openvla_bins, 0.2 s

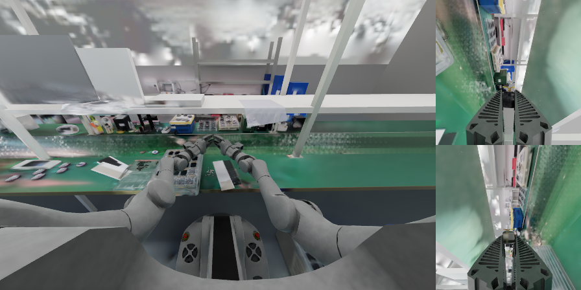R -21 -42 885, -55 -43 72, 1 86 52, 34. L -45 -52 902, 52 -45 73, -1 -86 -52, 31. Base. Camera 594, -1 -86 -52

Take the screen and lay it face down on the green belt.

128 128 128 128 128 128 60 128 128 128 128 128 128 55 136 128 127
